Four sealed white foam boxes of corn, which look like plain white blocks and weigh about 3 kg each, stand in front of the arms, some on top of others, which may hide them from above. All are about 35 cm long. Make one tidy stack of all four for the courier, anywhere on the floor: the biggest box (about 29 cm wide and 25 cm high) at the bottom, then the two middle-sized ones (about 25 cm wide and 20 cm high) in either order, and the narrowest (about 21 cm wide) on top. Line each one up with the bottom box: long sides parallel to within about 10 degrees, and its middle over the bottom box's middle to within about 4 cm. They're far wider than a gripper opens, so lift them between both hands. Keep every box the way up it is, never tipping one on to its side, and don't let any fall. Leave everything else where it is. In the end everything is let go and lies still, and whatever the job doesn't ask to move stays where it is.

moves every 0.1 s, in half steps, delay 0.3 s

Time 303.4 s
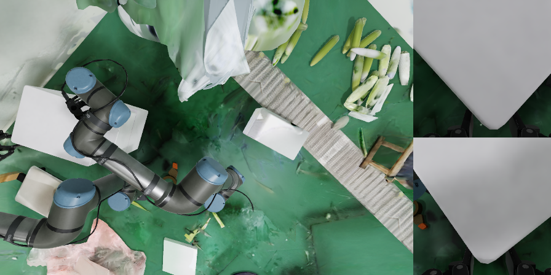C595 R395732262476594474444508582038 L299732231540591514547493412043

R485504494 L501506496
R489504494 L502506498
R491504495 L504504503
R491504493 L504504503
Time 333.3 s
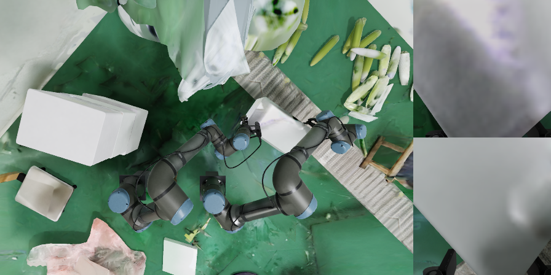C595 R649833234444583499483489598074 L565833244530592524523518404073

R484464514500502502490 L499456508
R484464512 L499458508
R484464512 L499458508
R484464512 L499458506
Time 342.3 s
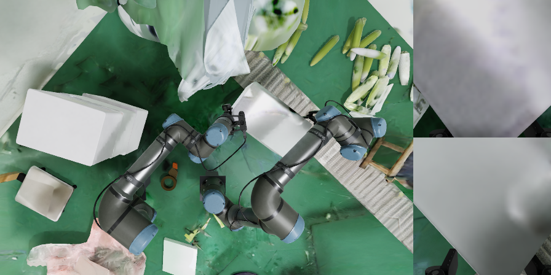C595 R619768243443582501487490599072 L534767256531593522519517403069

R479466505 L492464501
R477464505 L490460499
R479464505 L490460499
R477464505 L490460499
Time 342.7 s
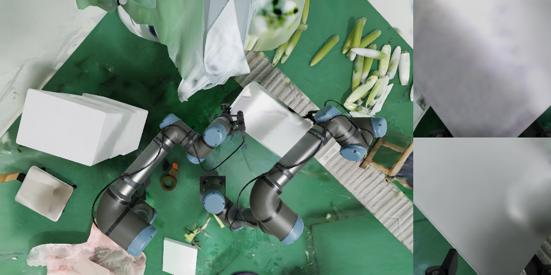C595 R616764243443582501487490599072 L531764257531593522519517403069

R477464505 L490462501
R477464505 L490462499
R477464505 L488462498
R477464505 L490462499
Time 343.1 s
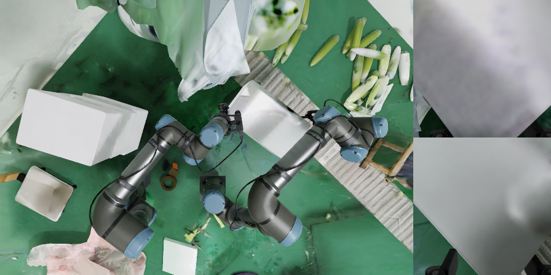C595 R613759244444583501487490599072 L528759257531593522519517403069

R477466505 L488462498
R477466503 L490462499
R477466503 L488462496
R477464503 L488462496
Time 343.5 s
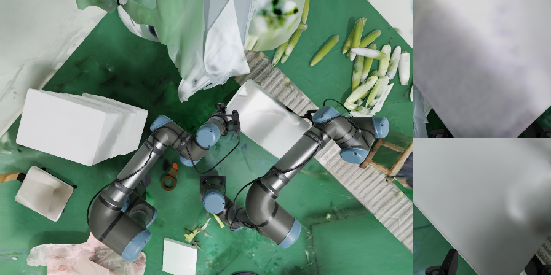C595 R610754244443582500487491599072 L525754257531593522519517403069

R475464503 L488462496498500498490
R477464503 L488462496
R477466503 L488462496
R477466503 L489464494
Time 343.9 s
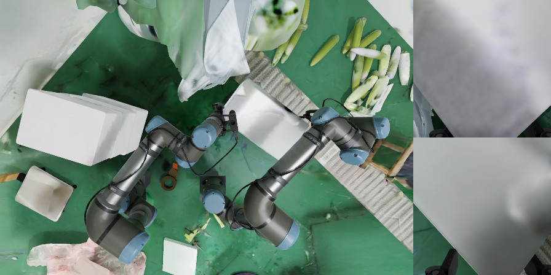C595 R607750244443582500487491599072 L522749257530593522519516403069

R476466501 L489464494
R476464501 L489464494
R476464501500502502490 L489462494
R478466501 L489464494
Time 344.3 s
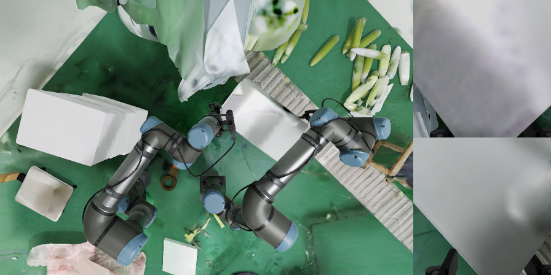C595 R604745243443582500487491599072 L519745256530593521519515403068

R476466501 L489464494
R476466501 L487464494
R476464499 L487462494
R476466499 L487464492
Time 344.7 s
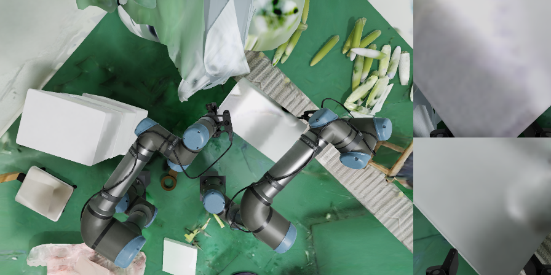C595 R601741243443582500488491599071 L515740256530593521520515403068

R476466499 L487464492
R476466499 L487466492
R476466499 L487464492
R478470499 L489468492
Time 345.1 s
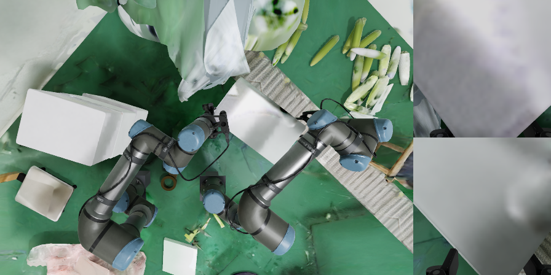C595 R597736242443582500488491599071 L512736255530593521519515403068

R480472499 L491470495
R484476500 L495476495
R486478500 L497478495
R488484500 L499482494
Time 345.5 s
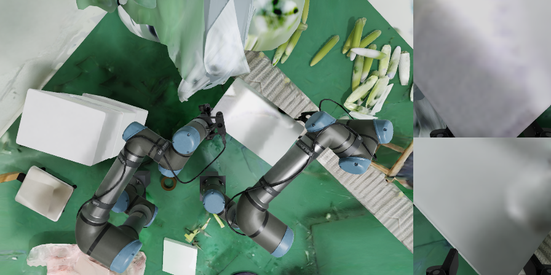C595 R594732242443582500488491599071 L509732255530593521519515403068

R490486501 L501484496
R492490503 L503488496
R493492503 L505490497
R493492503 L505490497
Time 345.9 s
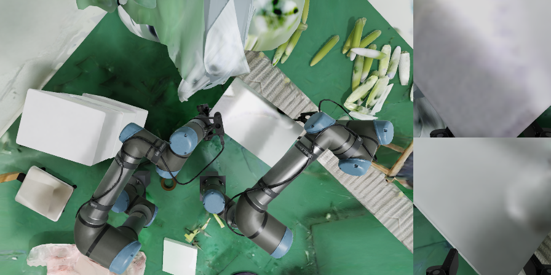C595 R593730241443582500488491599071 L508730254530593521519516403068

R493492503 L505490497
R493492503 L505490497
R494492501 L507490497
R496492501 L507490497
R496492501 L507490497
R496492501 L507492497
R494492501 L507492497
R494494501 L507492497
R496494501 L507492497
R496492501 L507492497
R496492501 L507492497
R493492503 L507492497
R495494503 L507492497
R495494503 L507492497
R494492501 L505490497
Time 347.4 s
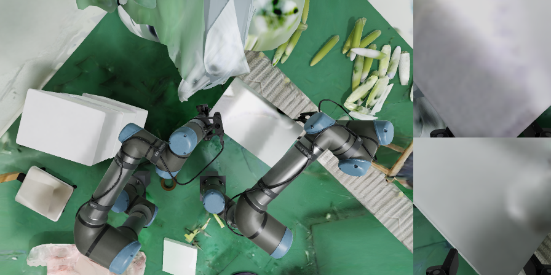C595 R593730241443582500488491599071 L507729254530593521519516403068

R492490501 L503488496
R488486500 L499482496
R486482500 L497480493
R482478499 L493476493
R482474499 L493474493
R478470499 L489470494
R476468499 L487468494
R474468498 L485466492
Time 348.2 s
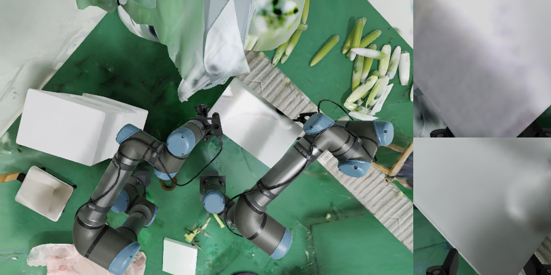C595 R591727241443582500488491599070 L505727254530593521520515403068

R474468498 L485466492
R474470498 L485468492
R474468498 L485468494
R474468498 L485468494
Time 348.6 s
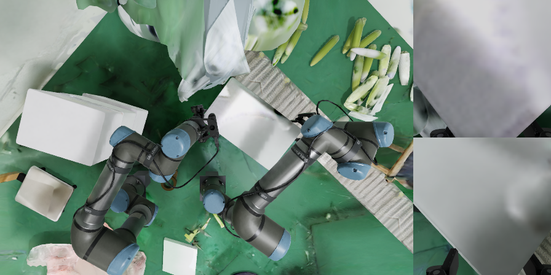C595 R587723240443582500488491599070 L502723253530593521520515403068

R474468498 L485468494
R472470500 L483468494
R472470500 L482468495
R472470500 L482468495
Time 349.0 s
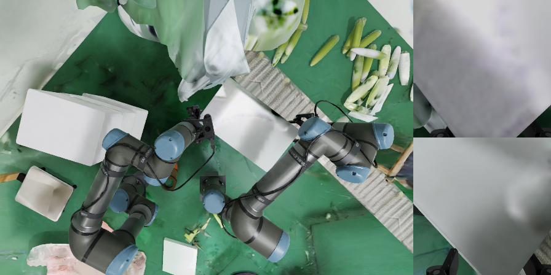C595 R584719239443582500488491599070 L498719252531593521519515403068

R474470500 L482470495
R471470502502498500490 L482470495
R471470502 L482470497
R471472502 L482470497
